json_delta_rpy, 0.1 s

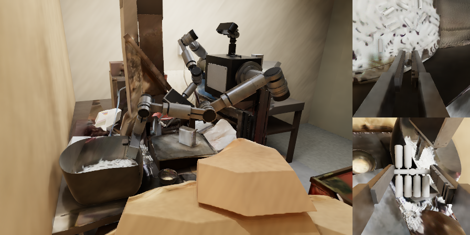R 438 96 190, 75 31 -59, 66 -48 58, 45. L 625 141 55, 17 -46 -87, -35 -85 38, 8. Camera 748 1148 617, -32 -88 -34, -94 34 0

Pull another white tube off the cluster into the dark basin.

{"right": {"grip": 0.33}, "left": {"position": {"x": 11.1, "y": 0.1, "z": -15.0}, "rotation": {"roll": 2.9, "pitch": -1.9, "yaw": 3.1}, "grip": 0.00}}
